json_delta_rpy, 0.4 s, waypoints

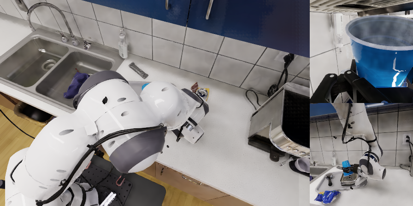R 555 -63 266, 43 90 -10, -90 44 5, 72. Camera 86 -300 1003, 49 21 -84, 39 -92 0

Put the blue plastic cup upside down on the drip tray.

{"arm": {"position": {"x": 5.6, "y": -0.8, "z": -7.4}, "rotation": {"roll": -1.5, "pitch": -2.1, "yaw": 0.0}}}
